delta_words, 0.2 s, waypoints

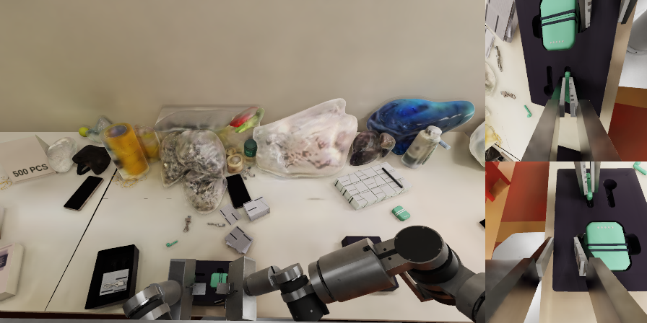R -87 776 167, -62 79 1, 3 1 100, 24. L -155 762 196, 15 93 33, -3 34 -94, 5. Base. Camera 829, -1 74 68, 100 2 0

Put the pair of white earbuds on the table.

R close 24 L left 10 up 21 near 5 tipnear 3 tipleft 1 close 4 B500500501
